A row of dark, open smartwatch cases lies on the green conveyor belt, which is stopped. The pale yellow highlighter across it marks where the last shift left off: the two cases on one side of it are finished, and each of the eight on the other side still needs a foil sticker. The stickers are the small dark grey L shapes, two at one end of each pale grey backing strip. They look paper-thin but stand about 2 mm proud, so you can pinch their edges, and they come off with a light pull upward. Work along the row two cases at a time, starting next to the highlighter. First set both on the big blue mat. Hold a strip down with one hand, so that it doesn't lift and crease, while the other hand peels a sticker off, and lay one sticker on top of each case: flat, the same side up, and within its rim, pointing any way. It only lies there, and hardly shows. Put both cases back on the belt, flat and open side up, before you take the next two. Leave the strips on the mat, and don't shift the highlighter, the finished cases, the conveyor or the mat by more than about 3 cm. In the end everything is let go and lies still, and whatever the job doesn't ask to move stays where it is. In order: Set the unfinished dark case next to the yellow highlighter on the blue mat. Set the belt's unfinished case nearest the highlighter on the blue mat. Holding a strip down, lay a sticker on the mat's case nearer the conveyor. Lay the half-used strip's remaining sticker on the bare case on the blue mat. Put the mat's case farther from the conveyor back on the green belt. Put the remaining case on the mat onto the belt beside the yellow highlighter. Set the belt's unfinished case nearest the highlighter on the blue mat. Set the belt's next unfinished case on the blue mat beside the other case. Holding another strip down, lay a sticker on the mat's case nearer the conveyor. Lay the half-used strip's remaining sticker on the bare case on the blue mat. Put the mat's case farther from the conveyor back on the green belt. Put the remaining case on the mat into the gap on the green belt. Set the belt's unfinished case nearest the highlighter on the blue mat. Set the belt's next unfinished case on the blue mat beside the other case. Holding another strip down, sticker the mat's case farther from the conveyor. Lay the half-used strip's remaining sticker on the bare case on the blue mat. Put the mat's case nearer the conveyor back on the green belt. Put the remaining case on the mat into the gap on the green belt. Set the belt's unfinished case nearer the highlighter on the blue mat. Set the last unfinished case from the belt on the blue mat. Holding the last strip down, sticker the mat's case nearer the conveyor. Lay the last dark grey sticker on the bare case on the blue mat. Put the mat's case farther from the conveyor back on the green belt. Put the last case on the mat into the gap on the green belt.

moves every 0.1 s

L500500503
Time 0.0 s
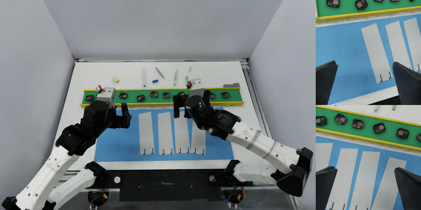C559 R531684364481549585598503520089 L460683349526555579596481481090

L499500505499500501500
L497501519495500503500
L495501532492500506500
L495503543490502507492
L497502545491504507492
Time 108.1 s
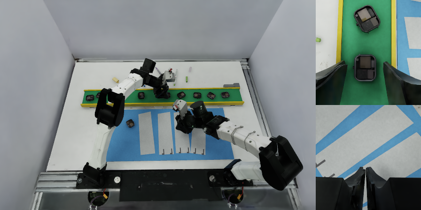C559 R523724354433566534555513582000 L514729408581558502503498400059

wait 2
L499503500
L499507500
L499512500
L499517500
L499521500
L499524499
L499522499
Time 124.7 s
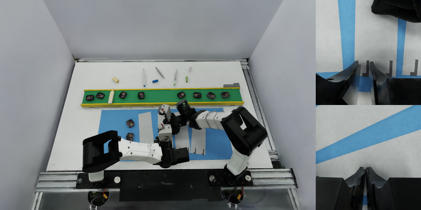C559 R507741355424565504527526593000 L506737332495570571600501506017

R502502498 L499498501
R502502498
R502502498
R502502498
R502503498 L501501498
R501504498 L503504496499501500500
R502504498 L504506495499502500500
R502505498 L504509495
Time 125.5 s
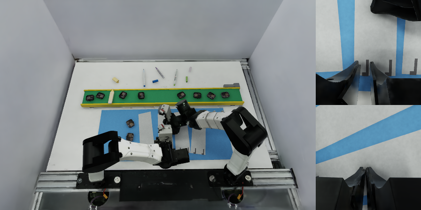C559 R507741355424565504527526593000 L506737332495570571600501506017

R501505498 L503510496498502500500
R502505498 L503512497
R501505498 L504511498
R502505498 L505509498
R501505498 L505507498
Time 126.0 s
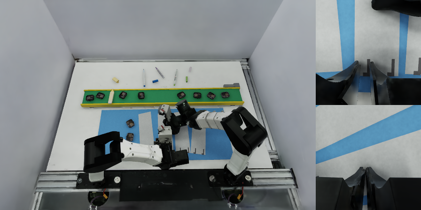C559 R507741355424565504527526593000 L505739331495570571600502505017

R501505498 L504506498
R502505498 L504505498
R501505498 L503505498
R501505498 L503504498
R502505498 L502504498
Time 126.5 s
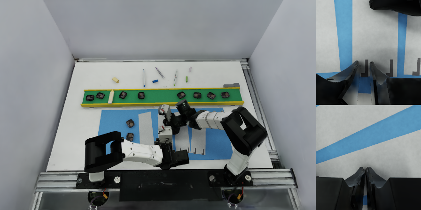C559 R507741355424565504527526593000 L506740331496570571600501505017

R502505498 L501503498
R502505498 L501502498
R502505498 L500501498
R501505498
R501505498
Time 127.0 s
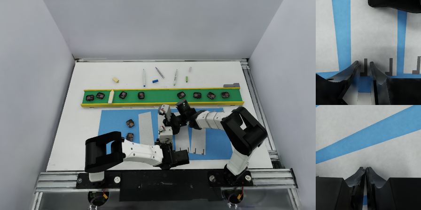C559 R507741355424565504527526593000 L506741331496571570600501504017

R502505498
R501505498
R502505498
R502505498 L500503500
R502505498 L500507500
R502505498 L500506500
R502505498 L500505501
R502505498 L500504500500500500484
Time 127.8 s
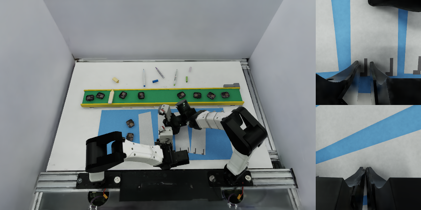C559 R507741355424565504527526593000 L507741331496571570600501504014

R501505498 L500504500500500500484
R501505498 L499505500500500500490
R502505498 L498505500
R502505498 L498505500
R502505498 L498504500
R501505498 L498502500
R502505498 L498500499
R502505498 L498497499
R502505498 L498494499
R502505498 L498488500
R502505498 L498483500
R502505498 L498467501
R502505498 L497450501499499500498
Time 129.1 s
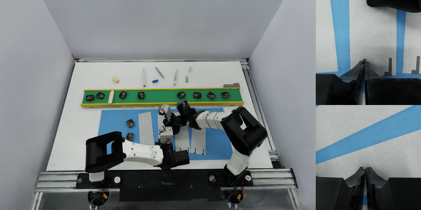C559 R507741355424564504527526593000 L506740331496571570600502504003

R502505498 L488445510500496500498
R502505498 L481446519500494498498
R502505498 L480462519501495499498
R501505498 L473475524500494500498
R501505498 L471484525500494500498
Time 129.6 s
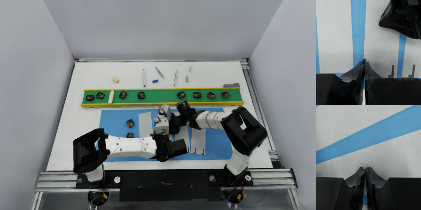C559 R507741355424564504527526593000 L502728335493571570600501509003

R502505498 L465488529500492500498
R502505498 L472488524501493499498
R502505498 L476488524502494497498
R502505498 L478489525502495496498
R501505498 L472490531502494496498
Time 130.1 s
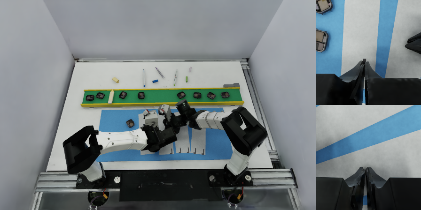C559 R507741355424564504527526593000 L487729345482572567598505520003

R502505498 L478489528502494496498
R502505498 L480489527503495495498
R502505498 L480491527503495496498
R502505498 L474492531503494496498
R502505498 L479490528503494496498
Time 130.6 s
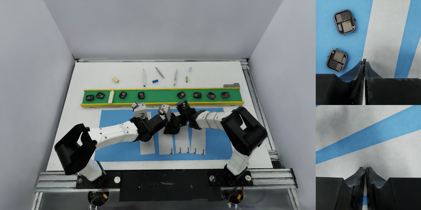C559 R507741355424564504527526593000 L475730355475572564595506530003

R502505498 L480490528504495495498
R502505498 L481491529504495495498
R501505498 L477492531504495495498
R502505498 L481490528504495496498
R502505498 L487492524504497496498
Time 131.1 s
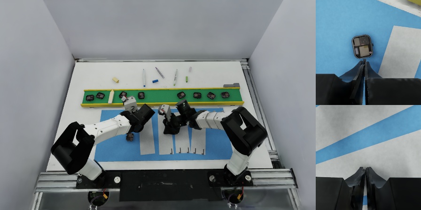C559 R507741355424564504527526593000 L465731364470573562592506539003

R502505498 L492493521504498496498
R501505498 L492496520504498496498
R502505498 L491497518504497497498
R502505498 L495500513503499497498
R502505498 L500502510503500498498
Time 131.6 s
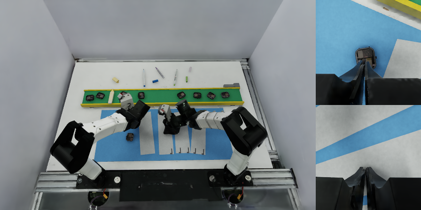C559 R507741355424564504527526593000 L461732368469572562591504541003

R501505498 L501504508503500498498
R502505498 L502504507503499498498
R502505498 L501502507503499497498
R502505498 L502501508503499497498
R502505498 L502500508504499497498
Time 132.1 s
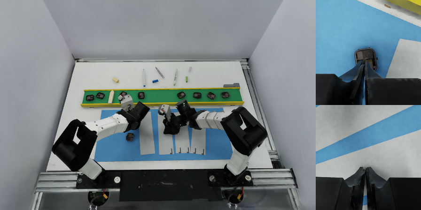C559 R507741355424564504527526593000 L461735368470573562591504540003

R502505498 L502498508503499497498
R502505498 L501497507503499498498
R502505498 L502494507503499498498
R502505498 L501494507503499498498
R502505498 L501494507503499498498
R502505498 L501494507503499498498
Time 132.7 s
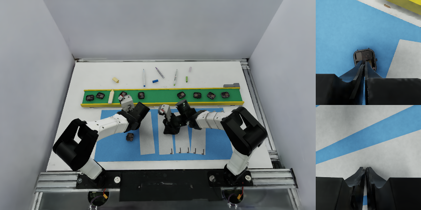C559 R507741355424564504527526593000 L461736368470573562591503541003

R501505498 L501494506503499498498
R502505498 L501495505503500498498
R502505498 L502495504
R502505498 L501496503
R502505498 L501496501
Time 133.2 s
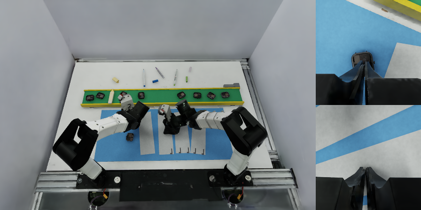C559 R507741355424564504527526593000 L461735370471572563591501541003

R502505498 L500497500
R502505498 L500497500
R502505498 L500498500
R502505498
R502505498
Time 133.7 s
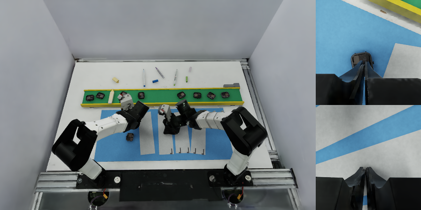C559 R507741355424564504527526593000 L462734370471571564591500541003

R502505498
R502505498
R502505498 L499503499
R502505498 L499506498
R502505498 L499508498
R502505498 L499509499
R502505498 L500509500
R502505498 L500510501
